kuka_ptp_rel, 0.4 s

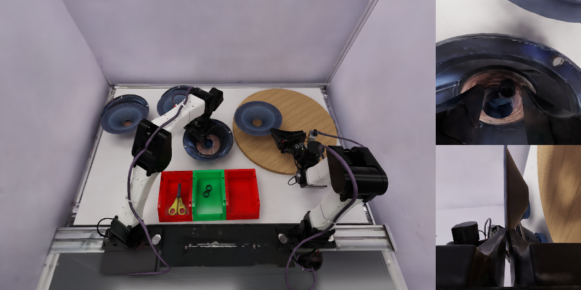R joints -3 101 19 76 -23 86, 382 -223 130, 93 35 -10, -9 -5 -99, 2. L joints -32 137 122 -74 -17 -85, 407 69 61, 18 25 -95, 80 -61 -1, 45. Camera -112 10 856, 51 -1 -86, -1 -100 0

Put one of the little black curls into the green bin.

R: GRIP(0.1)
L: PTP_REL {A1 -0.24, A2 -2.07, A3 -3.38, A4 3.35, A5 -1.71, A6 6.05}
L: GRIP(45.2)
